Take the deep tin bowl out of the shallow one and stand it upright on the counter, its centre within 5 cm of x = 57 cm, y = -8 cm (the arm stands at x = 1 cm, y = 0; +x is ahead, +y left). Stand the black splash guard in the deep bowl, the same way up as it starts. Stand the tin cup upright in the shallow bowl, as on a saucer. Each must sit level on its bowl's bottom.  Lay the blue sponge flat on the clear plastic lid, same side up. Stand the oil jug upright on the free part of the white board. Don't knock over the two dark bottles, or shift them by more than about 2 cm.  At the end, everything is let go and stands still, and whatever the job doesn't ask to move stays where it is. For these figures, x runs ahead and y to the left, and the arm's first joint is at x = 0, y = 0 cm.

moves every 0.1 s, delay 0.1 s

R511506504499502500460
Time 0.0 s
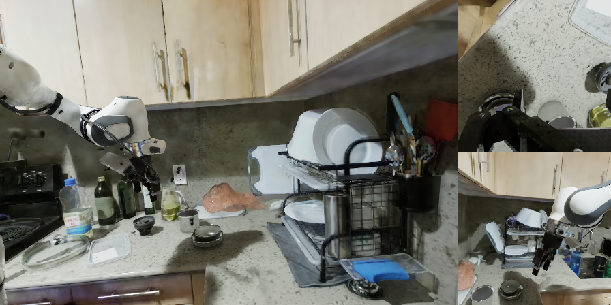C506 R422560456493596528422478559088e365466340

R523512509498504500460
R535517514496506500460
R545521518494509500460
R549521520494510500462
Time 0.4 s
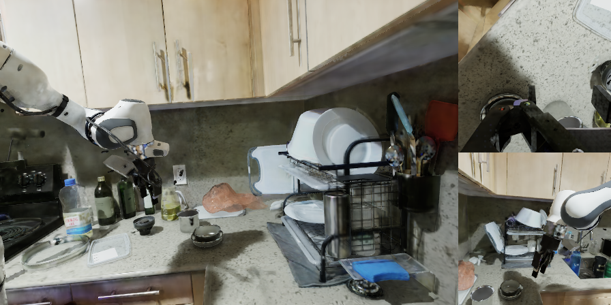C506 R427564457494596526425479563053e368465345

R551522522493511499473
R552522523493511499483
R551522523492511499494
R550522523492512500500
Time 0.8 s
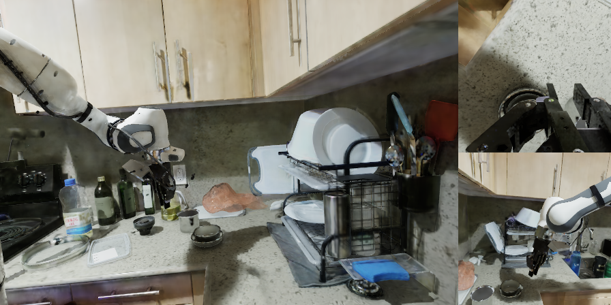C506 R438570461496598521431482570026e375465356

R550523523492513500500
R549522521492513500500
R549523520492512500500
R548524520492512500500
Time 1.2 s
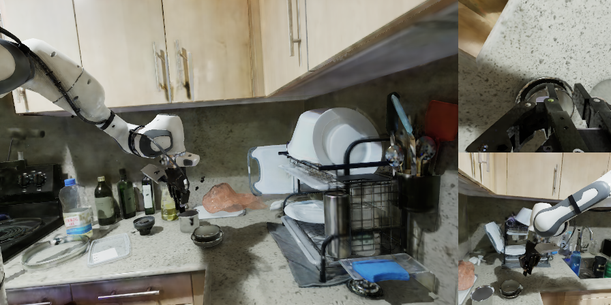C506 R452578467499599514441488580026e386468370

R547524518491512500500
R545525518491511500500
R541525516492510501500
R536522515493509501500
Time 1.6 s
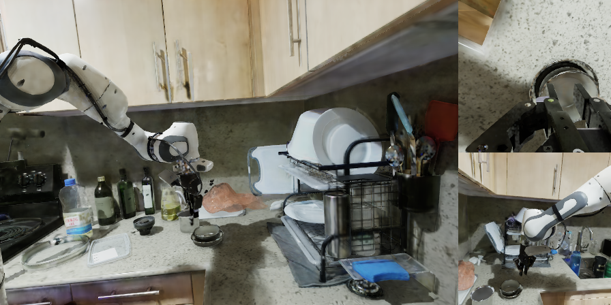C506 R463586472500600507449494586026e395473380

R532519512494507500500
R523511508496505500500
R518509506496504500500
R514508504497504500500
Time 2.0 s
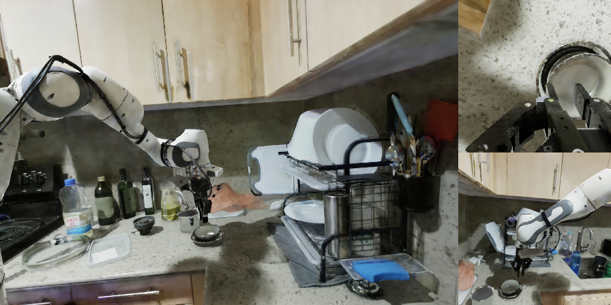C506 R469592475500600504454496589026e400478387

R512507502497503500500
R511507501497503500500
R511507501497503500500
R511507501497503499500
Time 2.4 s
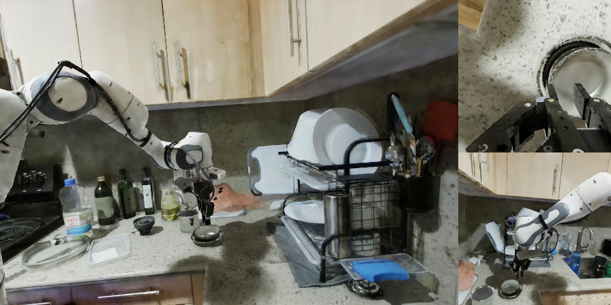C506 R471595476499600503456497590026e402480389

R511507501497503499500
R510506501497502499500
R509503501497502499500
R508501501
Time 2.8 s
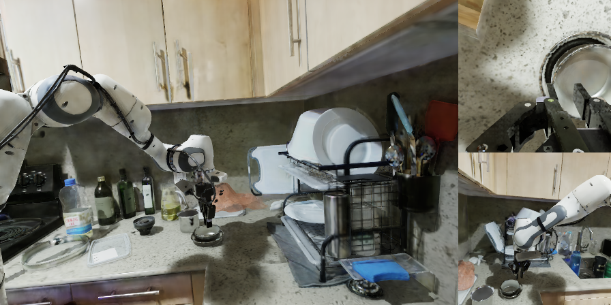C506 R472598476499600501457499590026e404481391

R506498501
R505497500
R505497499
R504497499
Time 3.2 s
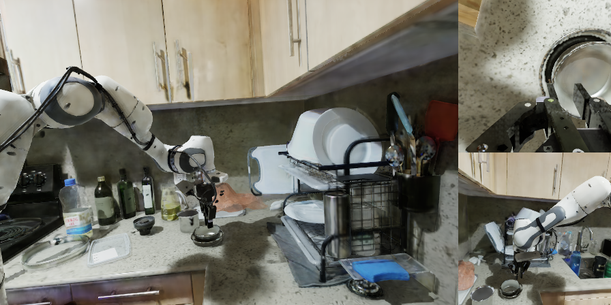C506 R473598476500600501458499591026e404482391

R504498499
R503499500
hold
hold
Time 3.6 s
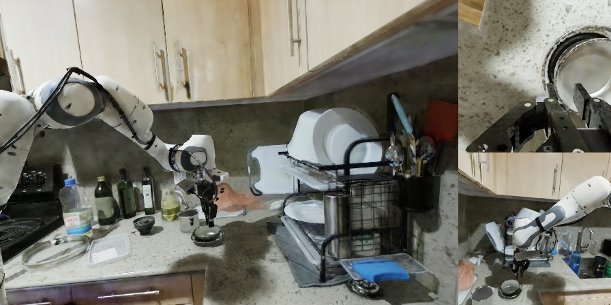C506 R474597476500600500458500591026e404482392

hold
hold
hold
hold
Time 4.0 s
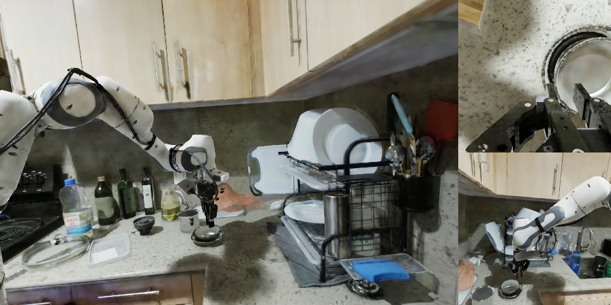C506 R474597476500600499458501591026e405483392

hold
R500509499
R501517499
R501518499
R501520501
R502519502
R502517503
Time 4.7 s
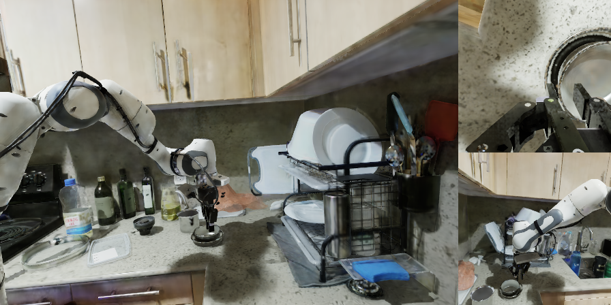C506 R474602475499600498459502591026e406484393

R502515502
R502512502
R501511502
R501511502
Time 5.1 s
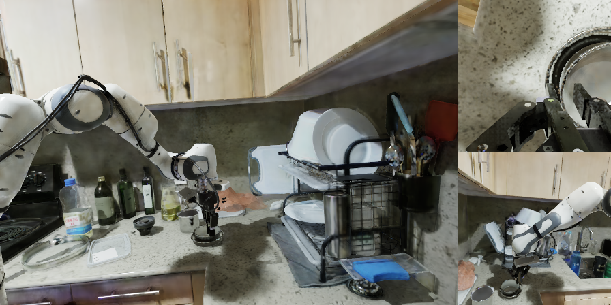C506 R474606476499600497458502591026e407486395

R501511502
R501510502
R500507501
R500505501
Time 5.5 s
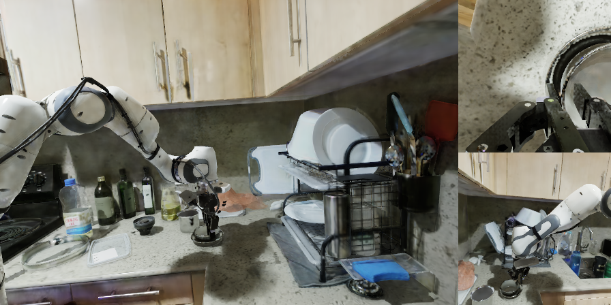C506 R474609476499600497458502591026e407487396

R500503501
R500502501
R500502501
R500502501
R499502500
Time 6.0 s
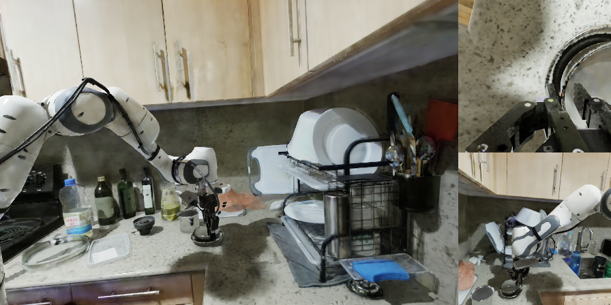C506 R474609476500600498458502591026e407487396

R499502499
hold
R498499499
R499498500
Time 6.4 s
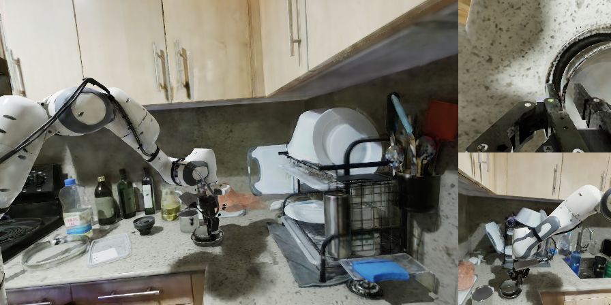C506 R475610476501600499458501591026e407487396

R499497500
R499497500
R499497500
R499498500
R499498499
R498499499
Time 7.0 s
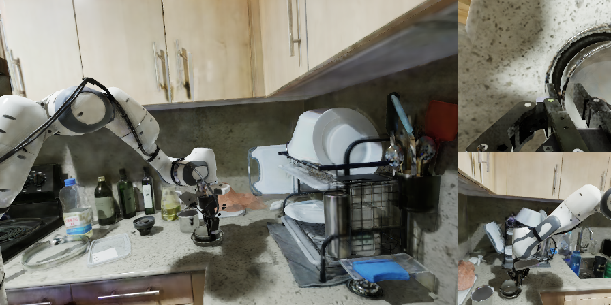C506 R475610476501600499458501591026e407487396

R498500499
hold
hold
hold
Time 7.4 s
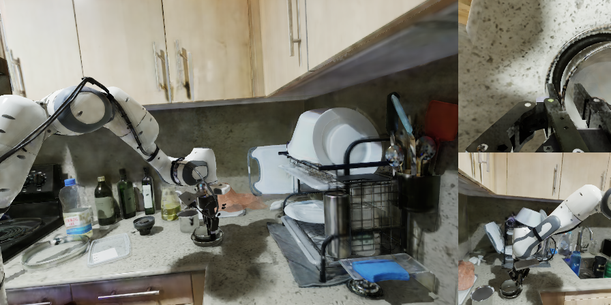C506 R474610476501600499459501591026e407486396

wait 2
R500499500500499501474
R500499500500499501474
R500500500500500501477
R500500499500500501488
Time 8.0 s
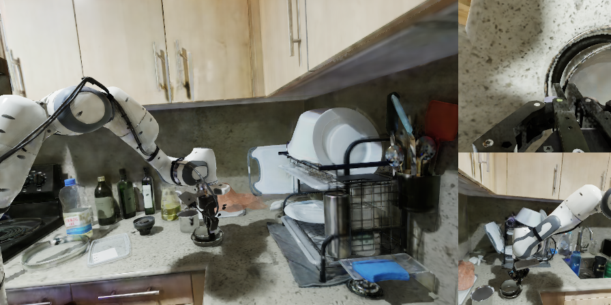C506 R474609476500600500458500591007e407486396

R500500499500500500493
R501500499500500500493
R501500499500500500493
hold
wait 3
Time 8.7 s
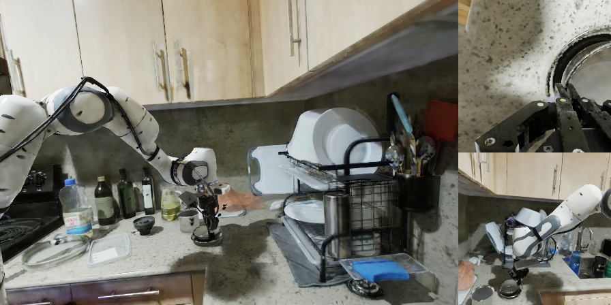C506 R474609476500600500458500591007e407486395

R499489500
R499478500
R499464500
R500453501
R500462502
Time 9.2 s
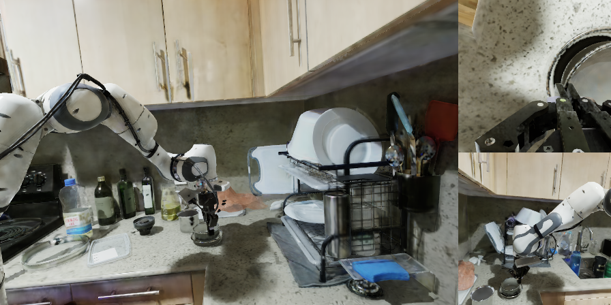C506 R474603475500600500458500591007e406484393

R501475503
R502489503
R502498503
R503501503
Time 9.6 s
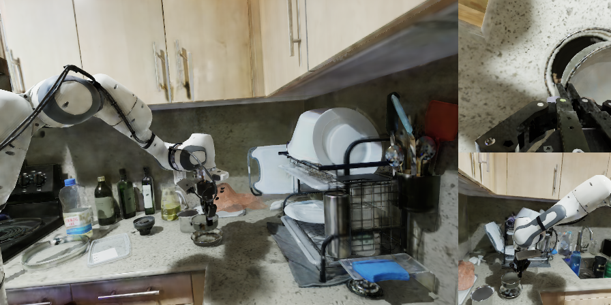C506 R473596475500600500458500591007e404481391

R503501504
R503501504
R503501504
R503501504
R503501503
R502501503
R501501502
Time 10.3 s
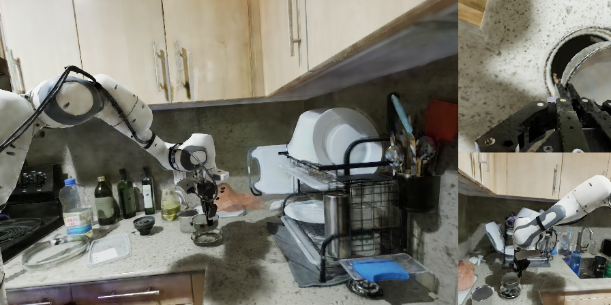C506 R474596476500600500458500591007e404482391

hold
hold
hold
hold
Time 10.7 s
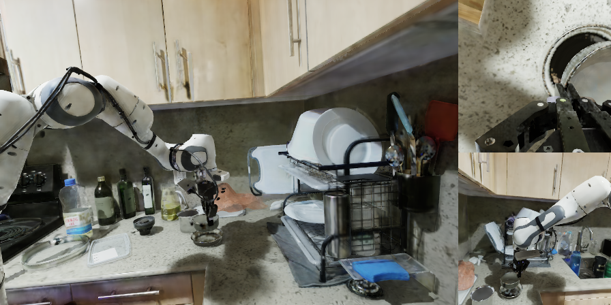C506 R474597476500600500458500591007e405482391

hold
R505498485
R511497472
R516497459
R518496448
R516495444
R508494457
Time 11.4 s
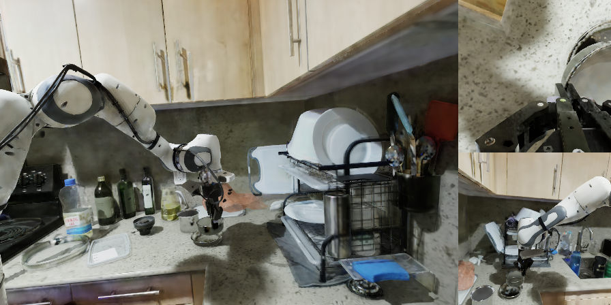C506 R480597467500600499458501591007e405481389

R506495459
R507496459
R510497454
R508498462
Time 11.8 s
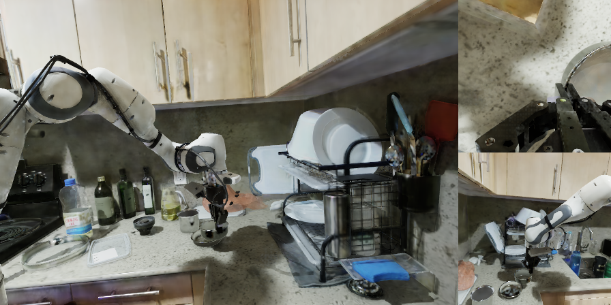C506 R485596454499600497458502591007e405479384

R508499460
R509501459503500499493
R510502455503500499493
R507501464503500499493
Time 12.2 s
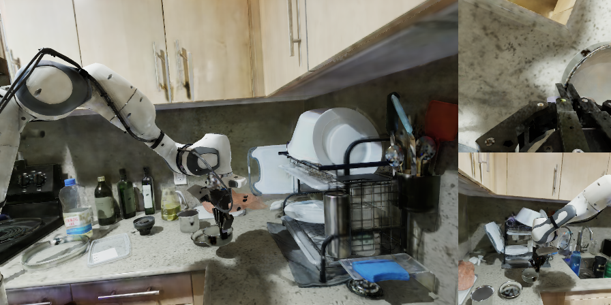C506 R489597445499600497458502591007e405477381

R508504463503500499493
R507507464504500499493
R508509463504500499493
R505507469504501499493
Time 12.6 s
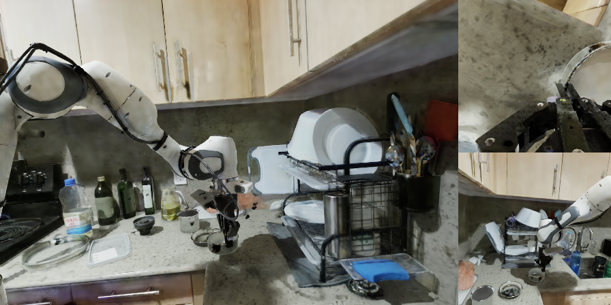C506 R494599433499600496457503590006e406477378

R503510477504501499493
R500512485504501499493
R498514489504500499493
R499515491504500499493
